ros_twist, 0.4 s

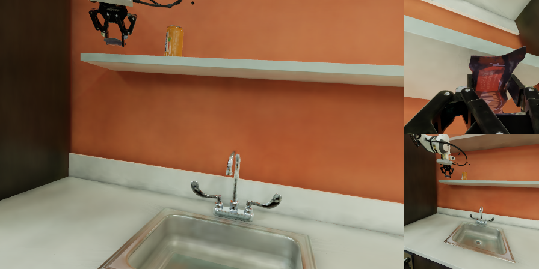R 695 169 553, 49 24 -84, -40 92 3, 42. Camera -79 -378 402, 95 28 -15, 30 -95 7

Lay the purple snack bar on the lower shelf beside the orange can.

twist: {linear: {x: 0.076, y: -0.005, z: -0.015}, angular: {x: -0.01, y: -0.01, z: 0.00}}
gripper: {position: 0.001}
